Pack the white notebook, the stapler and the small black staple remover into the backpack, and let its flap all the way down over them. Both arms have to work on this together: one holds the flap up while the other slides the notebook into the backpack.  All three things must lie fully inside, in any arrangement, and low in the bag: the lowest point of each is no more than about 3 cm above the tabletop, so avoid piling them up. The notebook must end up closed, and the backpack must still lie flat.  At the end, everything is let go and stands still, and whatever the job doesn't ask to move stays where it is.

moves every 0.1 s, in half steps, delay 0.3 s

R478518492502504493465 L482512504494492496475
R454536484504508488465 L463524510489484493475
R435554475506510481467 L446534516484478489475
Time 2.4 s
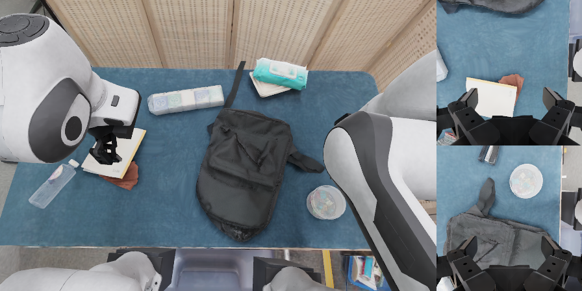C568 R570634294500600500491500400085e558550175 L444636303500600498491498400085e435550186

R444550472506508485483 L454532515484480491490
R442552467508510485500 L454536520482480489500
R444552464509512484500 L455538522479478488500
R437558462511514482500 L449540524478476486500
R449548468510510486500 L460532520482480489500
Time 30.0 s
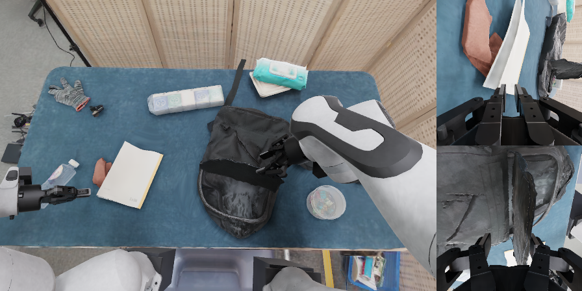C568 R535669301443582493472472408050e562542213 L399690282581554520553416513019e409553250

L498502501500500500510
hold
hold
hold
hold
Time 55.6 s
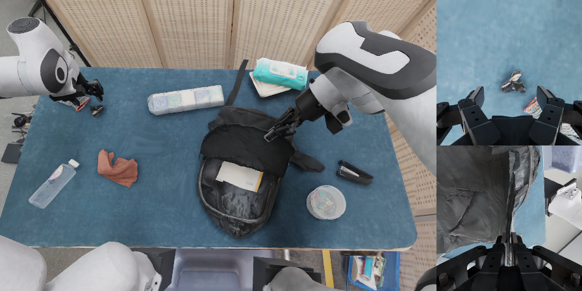C568 R537651316438573470472444422005e564545231 L385688365497600500403497476070e408563266

L486500522499524498500
L487500523499526498500
L485500524499526498500
L484500522499524498500
L486502515499518498500
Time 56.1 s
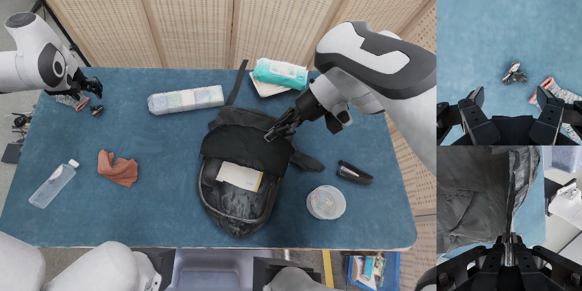C568 R537651316438573470472444422005e564545231 L384688369499600500401499489070e405566268

L487502511500514500500
L489500506500510500500
L491500503500510500500
L491498503501508502500
L491498503501508502500
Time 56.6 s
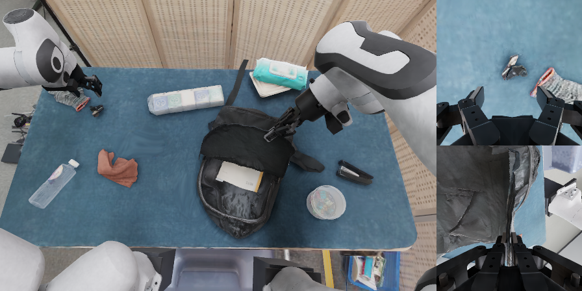C568 R537651316438573470472444422005e564545231 L383688371500600500400500497070e404568270

L490498501501506502500
L492500501
L494502500
hold
hold
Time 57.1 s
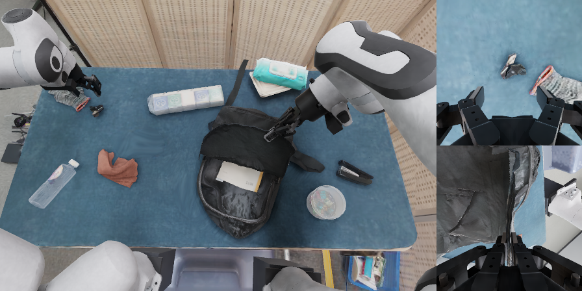C568 R537651316438573470472444422005e564545231 L382688372501600501400501500070e404568270

hold
hold
hold
hold
L499500498500484500500
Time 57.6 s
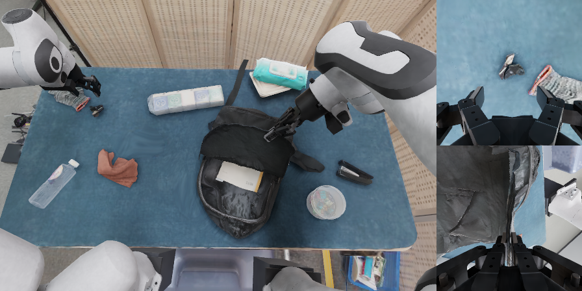C568 R537651316438573470472444422005e564545231 L382688372500600500400500501070e403568270

L499500496500468500500
L498502494500452500500
L497502492500446500500
L497504492500444500500
L502504493500442500500
L506502494502440499500
